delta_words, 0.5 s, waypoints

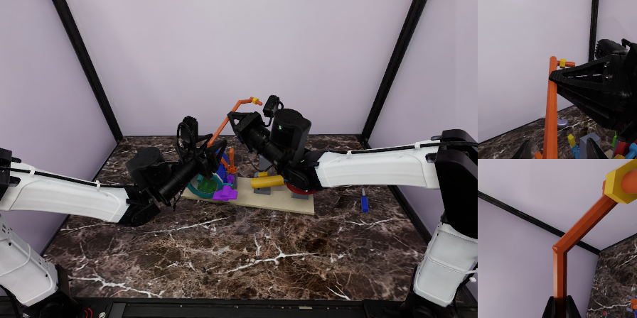R -22 310 537, -62 -11 78, 28 89 35, 9. L -66 352 489, 62 -17 77, 78 -2 -63, 48. Camera 634, -1 65 76, 100 2 0

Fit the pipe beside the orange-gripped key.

R right 0 tipaway 0 close 9 L right 7 up 18 away 18 tipaway 1 tipright 1 open 1
